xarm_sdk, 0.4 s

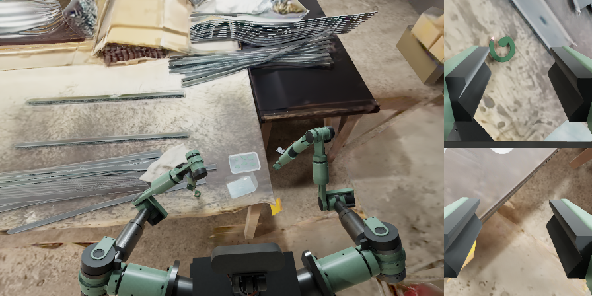R 544 -253 132, 20 22 -95, 73 -68 0, 48. L 475 170 117, 14 7 -99, 86 -51 8, 42. Camera -117 48 1321, 55 -1 -84, -6 -100 -2
right.set_servo_cartesian([544.3, -253.3, 132.2, 180.0, -17.5, 47.3])
right.set_gripper_position(536)
left.set_servo_cartesian([475.4, 169.8, 116.7, 175.1, -7.2, 60.1])
left.set_gripper_position(478)

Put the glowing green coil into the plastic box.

right.set_servo_cartesian([544.2, -253.4, 131.9, 180.0, -17.5, 47.2])
right.set_gripper_position(544)
left.set_servo_cartesian([453.9, 165.5, 118.9, 180.1, 3.9, 62.9])
left.set_gripper_position(501)
